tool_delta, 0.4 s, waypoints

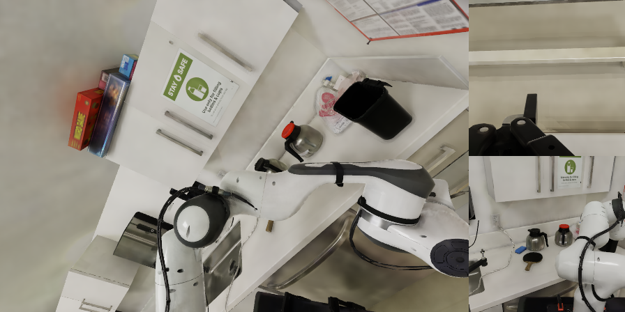R -35 652 464, 7 58 81, -100 0 8, 70. Camera 599, -40 24 88, 52 86 0

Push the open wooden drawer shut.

done
